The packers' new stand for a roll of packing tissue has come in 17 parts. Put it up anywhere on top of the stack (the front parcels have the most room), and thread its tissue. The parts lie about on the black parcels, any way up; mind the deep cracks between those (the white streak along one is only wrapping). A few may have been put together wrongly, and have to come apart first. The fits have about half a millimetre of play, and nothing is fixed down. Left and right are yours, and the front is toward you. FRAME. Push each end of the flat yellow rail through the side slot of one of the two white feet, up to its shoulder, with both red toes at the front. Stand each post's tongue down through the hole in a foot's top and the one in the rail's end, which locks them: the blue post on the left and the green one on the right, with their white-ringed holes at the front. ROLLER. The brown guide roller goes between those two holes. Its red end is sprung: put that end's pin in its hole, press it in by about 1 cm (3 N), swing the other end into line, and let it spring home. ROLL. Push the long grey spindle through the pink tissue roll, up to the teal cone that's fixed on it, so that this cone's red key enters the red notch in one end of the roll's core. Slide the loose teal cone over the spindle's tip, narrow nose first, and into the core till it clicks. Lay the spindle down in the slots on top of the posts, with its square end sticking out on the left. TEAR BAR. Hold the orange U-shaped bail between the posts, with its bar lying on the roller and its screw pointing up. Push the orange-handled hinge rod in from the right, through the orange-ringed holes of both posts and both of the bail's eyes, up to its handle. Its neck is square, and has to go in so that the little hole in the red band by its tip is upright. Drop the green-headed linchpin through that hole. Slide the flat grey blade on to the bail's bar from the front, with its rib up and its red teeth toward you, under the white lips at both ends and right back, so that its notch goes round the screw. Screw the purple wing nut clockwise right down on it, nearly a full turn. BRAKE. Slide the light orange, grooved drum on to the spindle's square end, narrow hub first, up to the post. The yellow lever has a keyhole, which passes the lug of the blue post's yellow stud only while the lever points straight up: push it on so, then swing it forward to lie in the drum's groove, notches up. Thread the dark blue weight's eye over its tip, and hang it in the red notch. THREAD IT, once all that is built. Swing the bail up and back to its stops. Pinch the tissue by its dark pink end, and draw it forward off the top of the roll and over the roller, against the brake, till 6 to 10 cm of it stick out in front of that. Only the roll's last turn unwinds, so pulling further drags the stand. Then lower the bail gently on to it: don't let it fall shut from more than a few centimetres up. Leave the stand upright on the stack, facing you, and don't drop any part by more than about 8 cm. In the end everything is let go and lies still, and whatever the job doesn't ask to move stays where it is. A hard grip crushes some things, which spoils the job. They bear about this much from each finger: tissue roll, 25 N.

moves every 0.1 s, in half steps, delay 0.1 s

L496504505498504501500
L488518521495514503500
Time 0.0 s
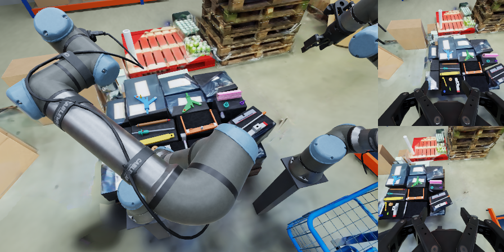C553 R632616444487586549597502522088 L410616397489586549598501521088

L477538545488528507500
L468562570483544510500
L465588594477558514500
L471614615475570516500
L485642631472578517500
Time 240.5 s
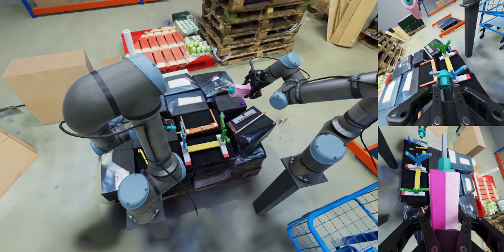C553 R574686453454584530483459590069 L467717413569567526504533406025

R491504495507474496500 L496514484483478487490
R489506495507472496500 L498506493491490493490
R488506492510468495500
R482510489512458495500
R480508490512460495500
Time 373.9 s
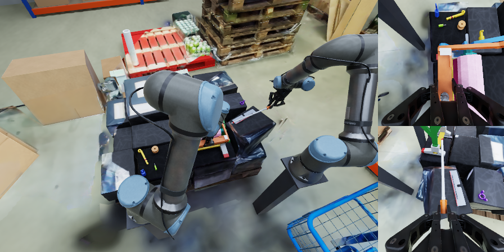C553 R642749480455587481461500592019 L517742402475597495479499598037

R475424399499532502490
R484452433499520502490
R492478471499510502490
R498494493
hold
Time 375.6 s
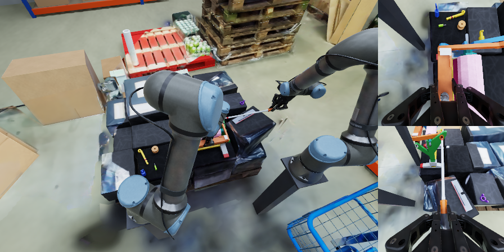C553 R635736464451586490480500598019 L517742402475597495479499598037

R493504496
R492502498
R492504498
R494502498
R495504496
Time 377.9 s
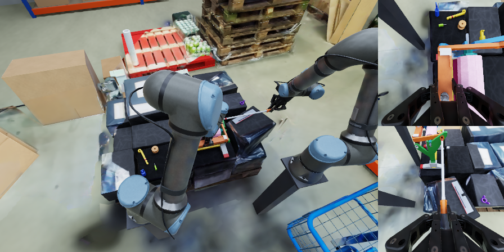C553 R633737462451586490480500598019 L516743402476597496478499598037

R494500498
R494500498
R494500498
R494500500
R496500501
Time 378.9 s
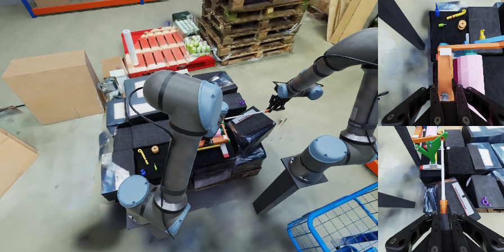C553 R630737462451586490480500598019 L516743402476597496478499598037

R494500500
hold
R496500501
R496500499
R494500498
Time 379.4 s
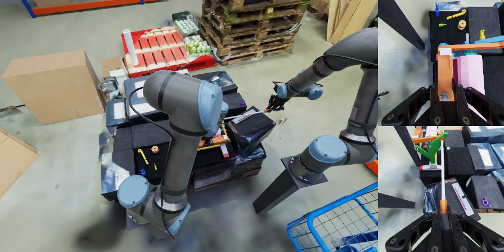C553 R629737462451586490480500598019 L516743402476597495478499598037

hold
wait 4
L500500500499502502490
hold
R494500498
R489498495
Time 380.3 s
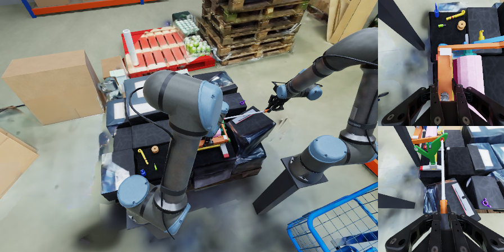C553 R629737461451586490480500598019 L516742402475597495479499598037

R485500496
R485500496
R486502498
R487502496
R480502496
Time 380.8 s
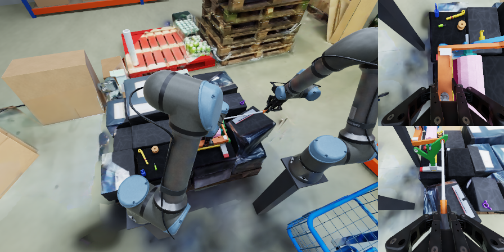C553 R626737461451586490480500598019 L516743402475597495479499598037

R473502494
R467500493
R467500493
R476500495
R476500495
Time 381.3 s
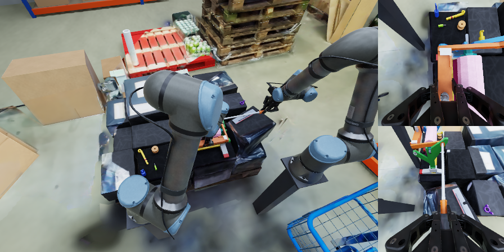C553 R619737459451586490480500598019 L516743402475597495479499598037

R474500495
R467500493
R469500493
R476500495
R476500495
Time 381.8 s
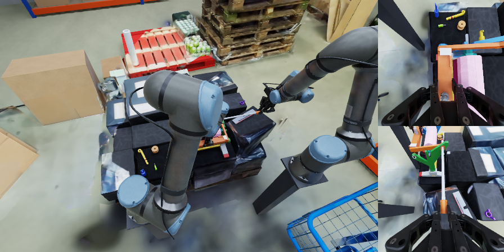C553 R613737458451586490480500598019 L516743402475597495479499598037

R474500495
R469500493
R469500493
R476502495
R477502493
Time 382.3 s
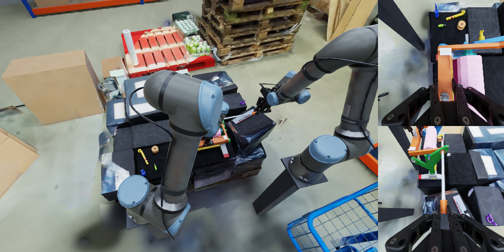C553 R607737457451586490480500598019 L516743402475597495479499598037

R475502493
R469502491
R469502493
R478502496
R479504494
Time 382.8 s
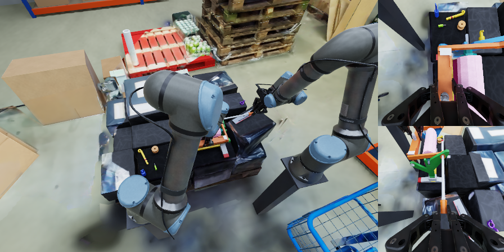C553 R600736455451586490480500598019 L516743402475597495479499598037

R481504494
R477504493
R479502494
R481502494
R483502495
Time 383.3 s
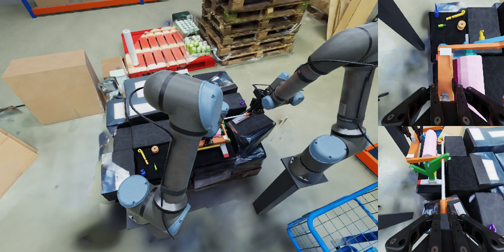C553 R596736454451586490480500598019 L516743402475597495479499598037

R488504497
R488504497
R488504497
R488502497
R490502497
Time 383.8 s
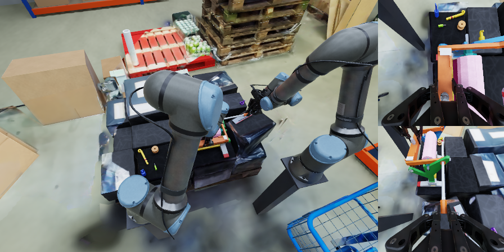C553 R592736454451586490480500598019 L516743402475597495479499598037

R492504498
R492504498
R492504498
R494502498
R494502498
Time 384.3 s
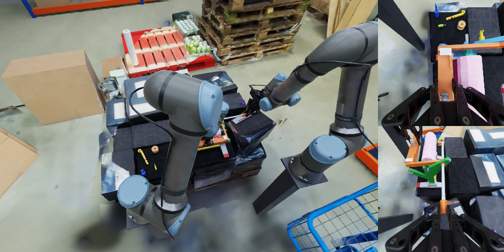C553 R590736453451586490480500598019 L516743402475597495479499598037

R496502499
R494502498
R496502499
R494504498
R496504499
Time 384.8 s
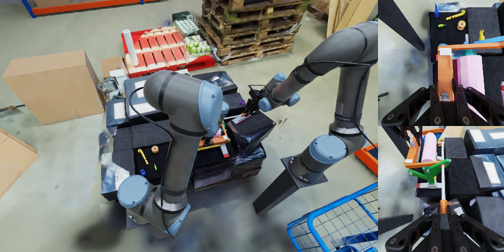C553 R589736453451586490480500598019 L516743402475597495479499598037

R495504496
R497502497
R497502497
R496502499
R494502498
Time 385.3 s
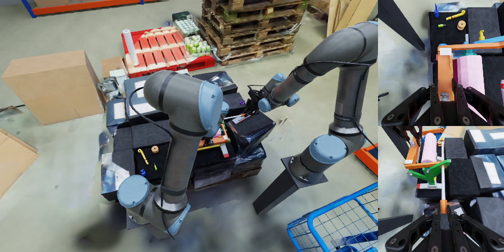C553 R588737453451586490480500598019 L516743402475597495479499598037

R496502499
hold
hold
hold
R490502497
R478502496
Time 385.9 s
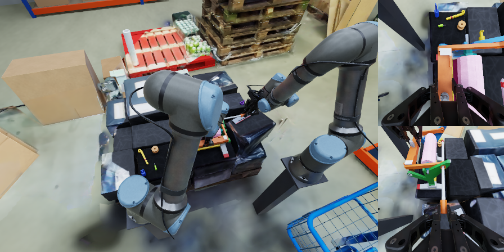C553 R587737452451586490480500598019 L516743402475597495479499598037

R470500496
R473500494
R482500497
R482500497
R484500498
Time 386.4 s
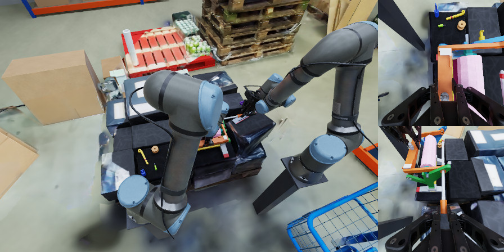C553 R582737451451586490480500598019 L516743402475597495479499598037

R480500496
R482500499
R482500499
R484500499
R488500499
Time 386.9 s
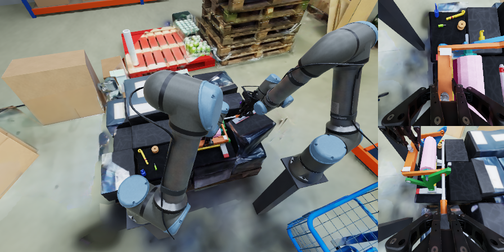C553 R578737451451586490480500598019 L516743402475597495479499598037

R488500499
R488500499
R488500499
R490500499
R492500500
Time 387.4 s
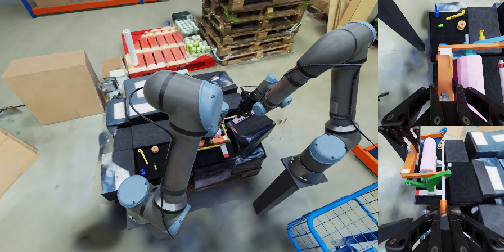C553 R576737450451586490480500598019 L516743402475597495479499598037

R492500500
R492500500
R492500500
R494500500
R494500500
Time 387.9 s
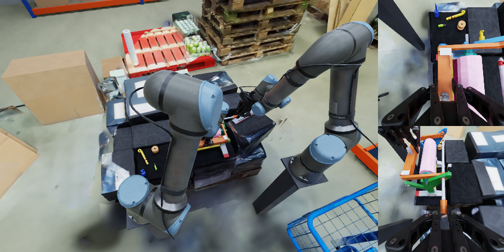C553 R574737450451586490480500598019 L516743402475597495479499598037

R494500500
R494500500
R494500500
R492500500
R491500502
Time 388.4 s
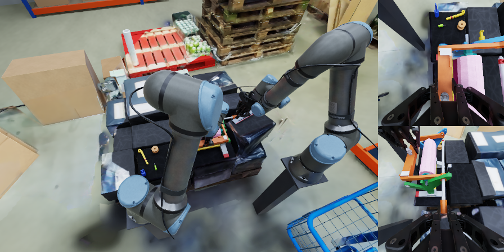C553 R573737450451586490480500598019 L516743402475597495479499598037

R494500500
R494500500
R496500501
hold
hold
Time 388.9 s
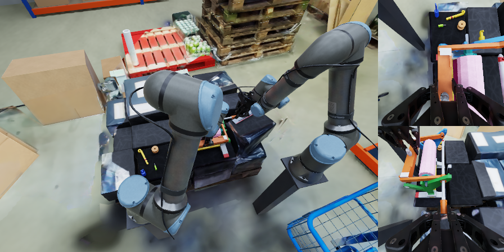C553 R572737449451586490480500598019 L516743402475597495479499598037

hold
R499500502499498502490
R499502502499498504490
R499502502498498506490
hold
hold
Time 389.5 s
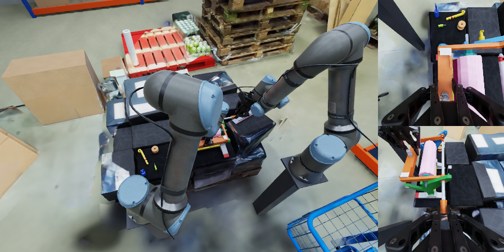C553 R572737450449585489479500598019 L516743402475597495479499598037

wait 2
R499502502
R499502502501498502490
R494502500
R490500497
R490500497
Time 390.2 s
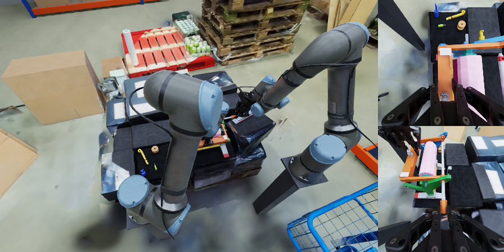C553 R571738450448585489478499598019 L516743402475597495479499598037

R492502498
R492502498
R490502497
R492500498
R494502498
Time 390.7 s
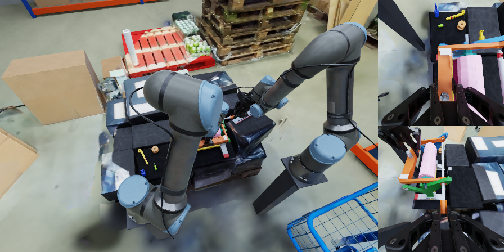C553 R569738450448585489478499598019 L516743402475597495479499598037

R494502498
R492502498
R492500498
R494500498
R494500498
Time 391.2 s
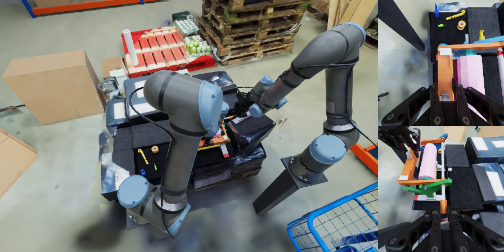C553 R568738449448585489478499598019 L516743402475597495479499598037

R494502498
R494502498
R494502498
R494500498
R494500498
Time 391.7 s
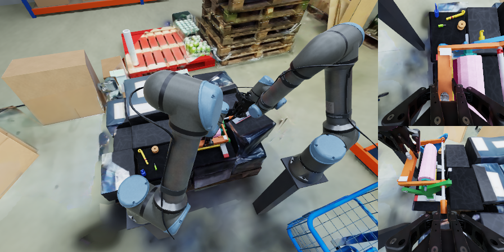C553 R567738449448585489478499598019 L516743402475597495479499598037

R494500498
R494500498
R494500498
R496500499
hold
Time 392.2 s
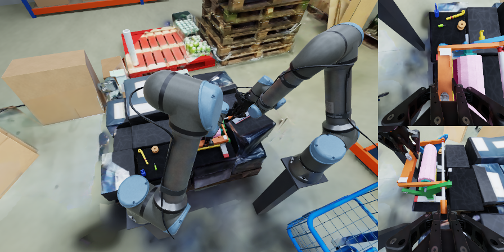C553 R566738449448585489478499598019 L516743402475597495479499598037

hold
hold
L500500500500500500515
L500500500500500500515
L500500500500500500515
L500500500500500500510
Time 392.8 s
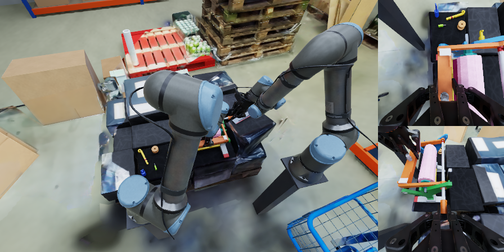C553 R566738449448585489478499598019 L516743402475597495479499598047

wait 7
L502490501
L506478502
L506478502
L508476502
L508474502
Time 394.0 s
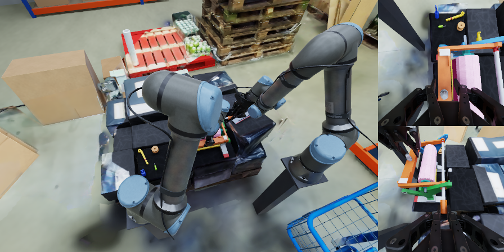C553 R566738449448585489478499598019 L517740402475597495479499598052

L510466503
L508472502
L508472502
L508470502
L510466503
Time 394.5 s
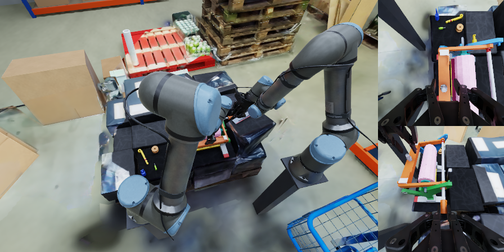C553 R566738449448585489478499598019 L519734402475597495479499598052

L508472500
L506484502
L502494501
hold
hold
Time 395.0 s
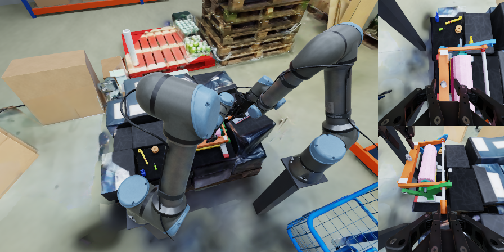C553 R566738449448585489478499598019 L520730402475597495479499598052

L494496500499492498500
L480490498495472495500
L459480497491444489500
L445470495485418485500
L440460493482402482500
L442452492480394482500
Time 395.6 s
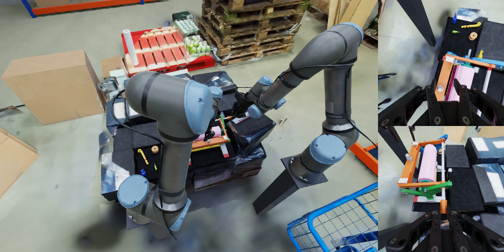C553 R566738449448585489478499598019 L513726402487597482445508583052

L446448493478394483500
L455450496477404487500
L467456499480422490500
L482470499487450494500
L492486500495478496500
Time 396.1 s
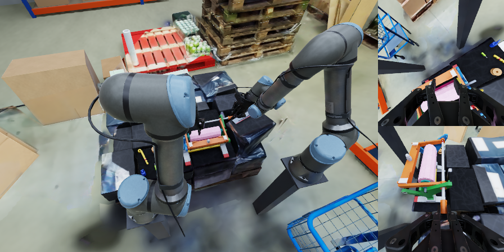C553 R566738449448585489478499598019 L503715400517593467406525522052

L496498499
hold
hold
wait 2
L493506502498492499500
L480524505491474495500
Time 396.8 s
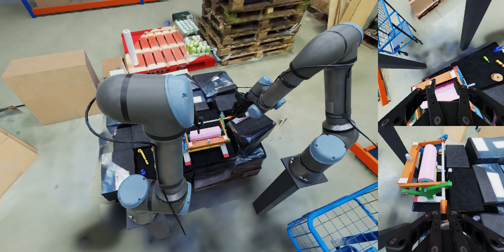C553 R566738449448585489478499598019 L502714400520592467405527516052

L460546507481448493500
L441566508472426488500
L429574509466408486500
L425576508461396483500
L426568506458390480500
